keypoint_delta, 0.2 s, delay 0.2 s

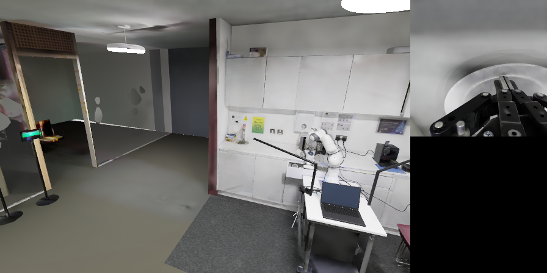R 1418 1328 2586, 13 93 33, -91 -2 41, 0. Camera 1160, 0 30 95, 100 0 0

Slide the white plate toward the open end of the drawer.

R501500493491508467491509468
